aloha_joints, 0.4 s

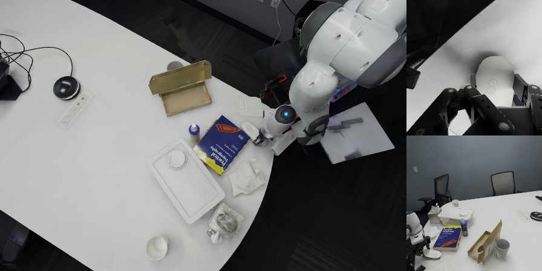R joints 15 46 6 -151 21 198 70, 318 100 25, 0 0 -100, 95 32 0, 54. Camera 698 256 1096, -11 -26 -96, -92 39 0
[0.265, 0.808, 0.105, -2.639, 0.364, 3.461, 1.218, 0.62]

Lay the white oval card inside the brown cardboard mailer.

[0.284, 0.705, 0.105, -2.708, 0.388, 3.425, 1.214, 0.50]
